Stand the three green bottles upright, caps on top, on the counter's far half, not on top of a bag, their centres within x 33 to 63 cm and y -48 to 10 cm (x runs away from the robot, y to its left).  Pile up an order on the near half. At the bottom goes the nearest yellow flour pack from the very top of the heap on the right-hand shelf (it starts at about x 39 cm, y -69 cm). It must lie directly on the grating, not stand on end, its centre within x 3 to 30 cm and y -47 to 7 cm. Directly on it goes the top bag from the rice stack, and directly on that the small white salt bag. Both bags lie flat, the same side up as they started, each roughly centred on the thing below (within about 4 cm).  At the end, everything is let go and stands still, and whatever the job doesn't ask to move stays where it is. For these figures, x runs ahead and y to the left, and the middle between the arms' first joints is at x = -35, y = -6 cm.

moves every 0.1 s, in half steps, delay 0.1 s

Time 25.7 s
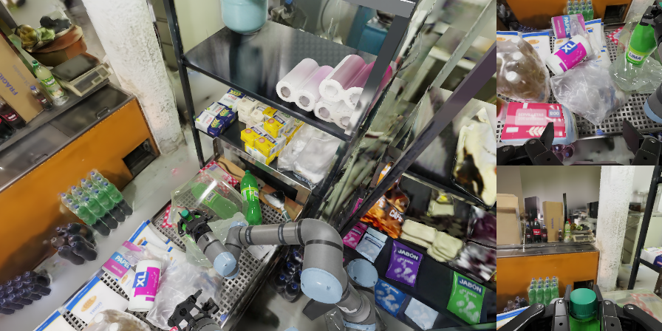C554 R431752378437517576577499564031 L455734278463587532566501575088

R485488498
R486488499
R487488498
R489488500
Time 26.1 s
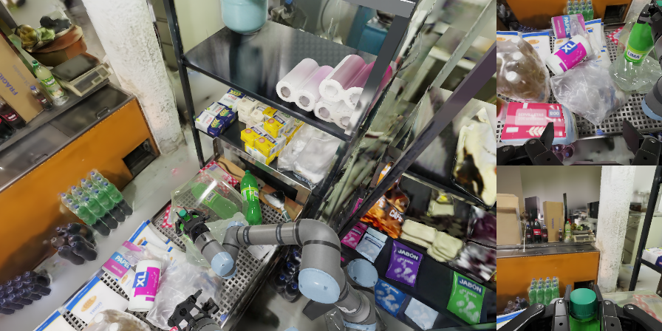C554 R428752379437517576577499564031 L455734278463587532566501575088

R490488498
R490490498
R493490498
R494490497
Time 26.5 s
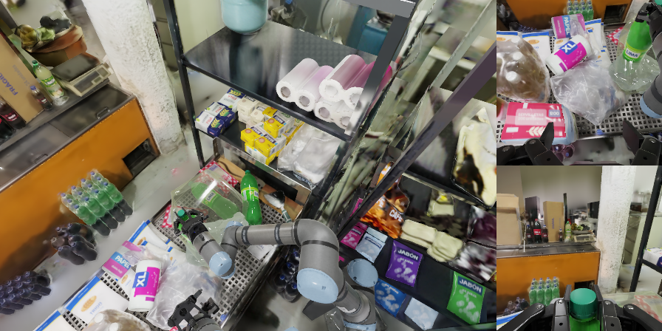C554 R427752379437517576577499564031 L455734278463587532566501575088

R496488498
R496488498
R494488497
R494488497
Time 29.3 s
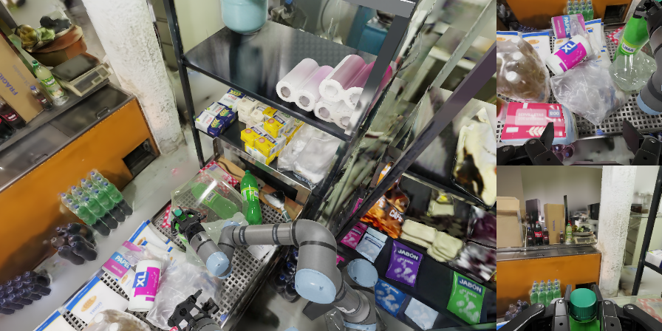C554 R424750378437516576577500564031 L455734278463587532566501575088

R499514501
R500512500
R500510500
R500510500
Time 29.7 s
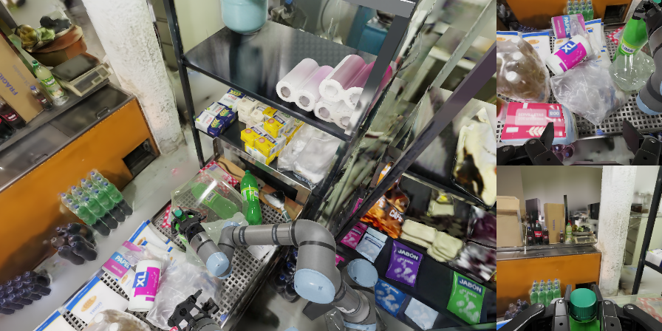C554 R424751378437516576577500564031 L455734278463587532566501575088

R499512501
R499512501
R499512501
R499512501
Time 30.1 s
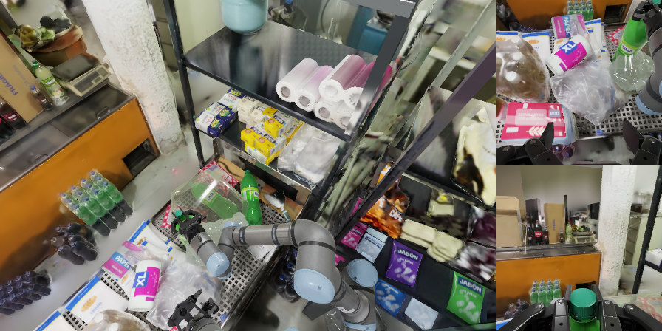C554 R424752378437516576577500564031 L455734278463587532566501575088

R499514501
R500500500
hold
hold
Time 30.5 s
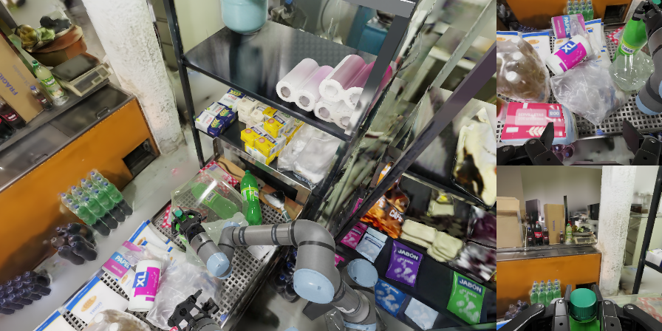C554 R424752378437516576577501564031 L455734278463587532566501575088

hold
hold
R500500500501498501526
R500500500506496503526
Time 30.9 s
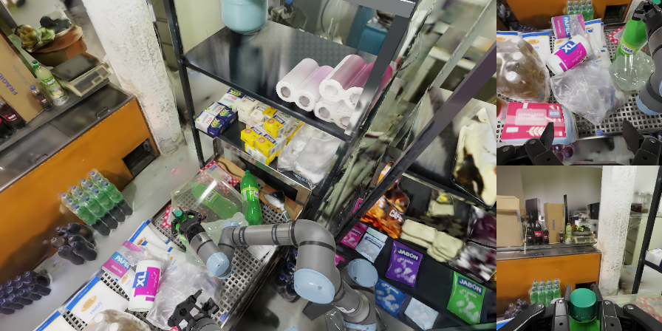C554 R424752378437516576577500564031 L455734278463587532566501575088

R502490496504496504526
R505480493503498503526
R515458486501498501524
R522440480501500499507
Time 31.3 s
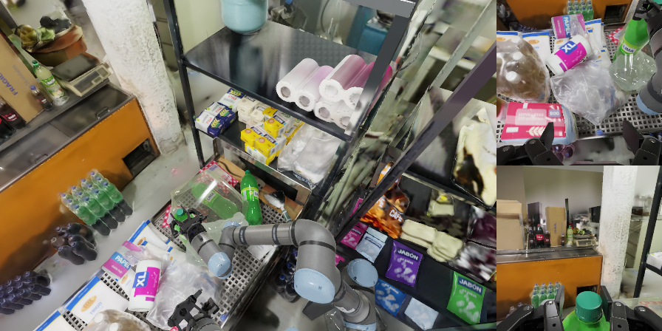C554 R424749378436514576576501565053 L455734278463587532566501575088

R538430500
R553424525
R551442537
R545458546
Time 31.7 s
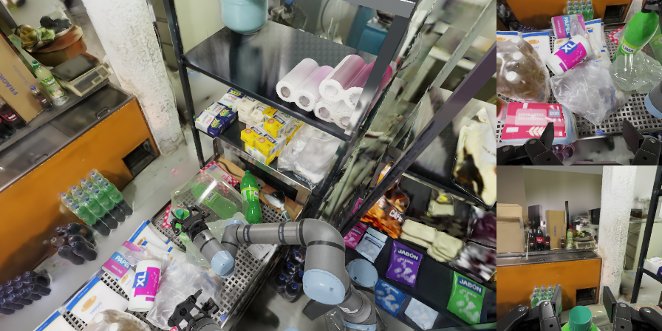C554 R429740378436513576576500565057 L455734278463587532566501575088

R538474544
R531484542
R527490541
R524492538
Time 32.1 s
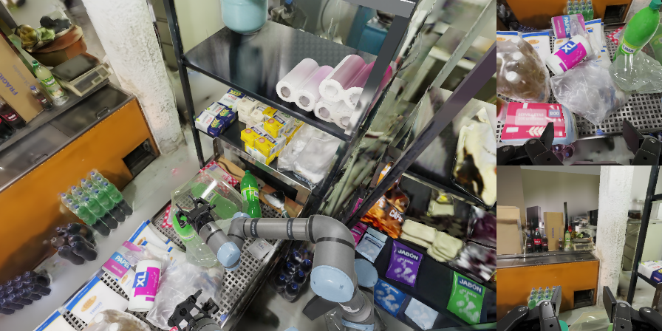C554 R434735383436513576576500565056 L455734278463587532566501575088

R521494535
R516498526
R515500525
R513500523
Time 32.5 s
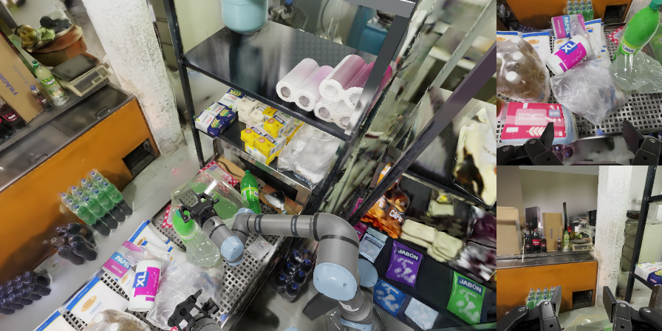C554 R437733387436513576576500565056 L455734278463587532566501575088

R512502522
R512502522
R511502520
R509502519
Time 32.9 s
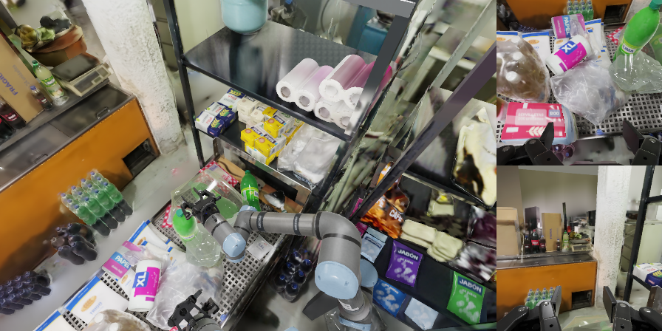C554 R438732390436513576576500565056 L455734278463587532566501575088

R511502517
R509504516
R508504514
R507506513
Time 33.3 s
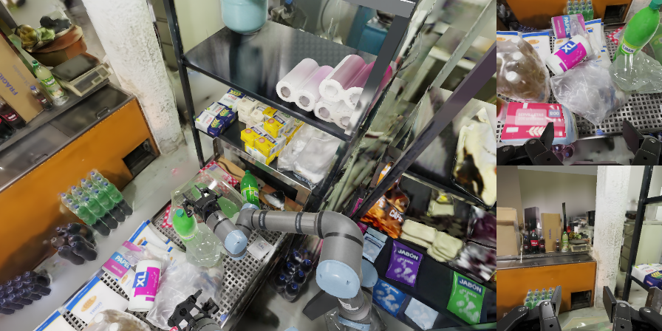C554 R440731392436513576576500565056 L455734278463587532566501575088

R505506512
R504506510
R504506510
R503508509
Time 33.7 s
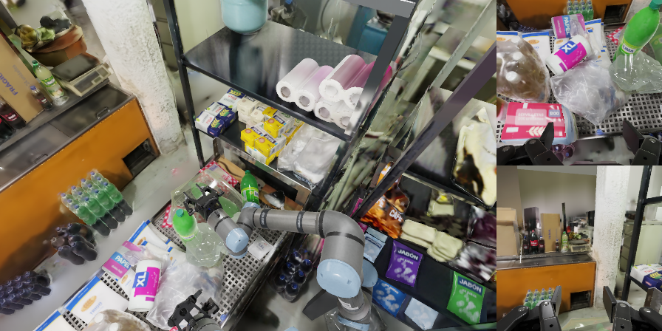C554 R441730393436513576576500565056 L455734278463587532566501575088

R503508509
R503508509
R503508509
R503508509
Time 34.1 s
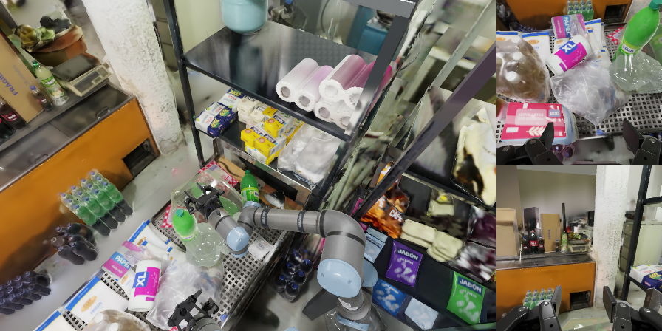C554 R441730394436513576576500565056 L455734278463587532566501575088

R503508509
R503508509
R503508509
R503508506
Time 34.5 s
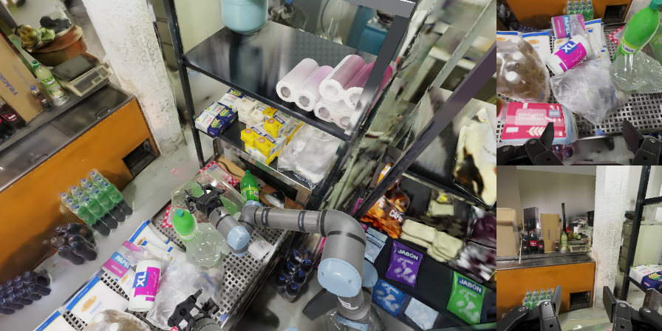C554 R442730395436513576576500565056 L455734278463587532566501575088

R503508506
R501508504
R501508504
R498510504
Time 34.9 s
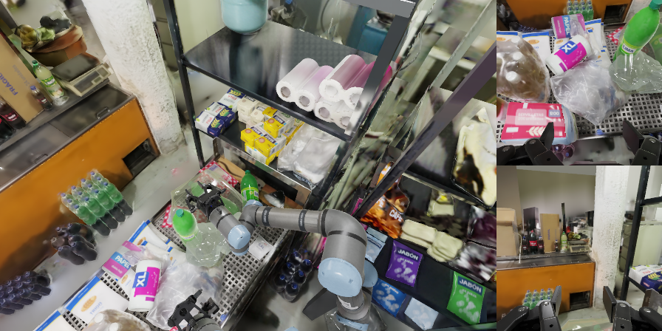C554 R442729395436513576576500565056 L455734278463587532566501575088

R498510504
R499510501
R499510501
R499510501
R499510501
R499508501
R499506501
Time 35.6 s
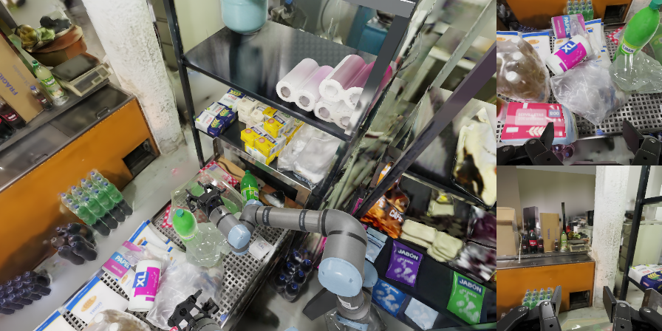C554 R442730396436513576576500565056 L455734278463587532566501575088

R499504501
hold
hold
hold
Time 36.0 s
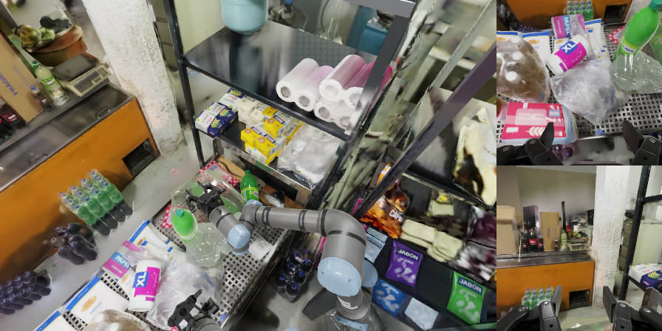C554 R442731396436514576576500565056 L455734278463587532566501575088

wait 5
R496500501499500499500
R485508511496498496500
R469518523495498491500
R450534541491498484500
R433554560490496477500
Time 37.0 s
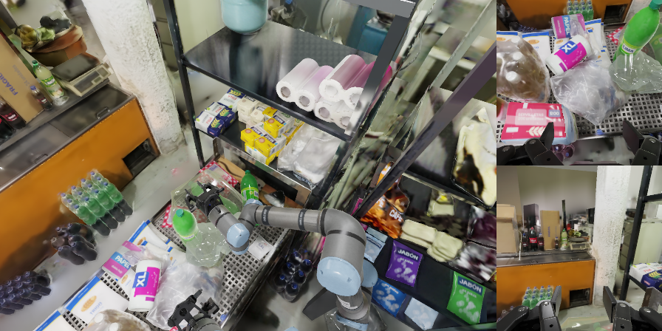C554 R441731396436515575576499565056 L455734278463587532566501575088

R416572578486496470500
R406588593481494465500
R398606605477494461500
R398622616473494457500
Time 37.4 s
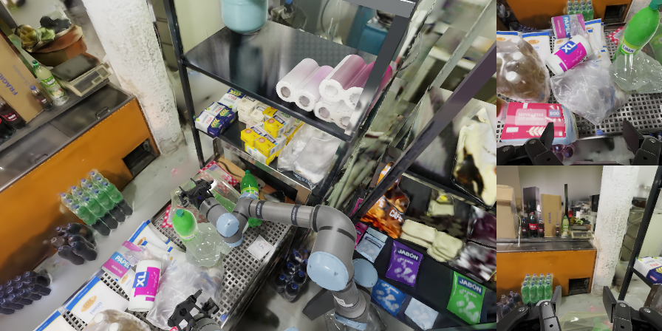C554 R431739405437527573574494567056 L455734278463587532566501575088

R403636625469494452500
R413648630465494451500
R424658630461494449500
R440664629458494449500
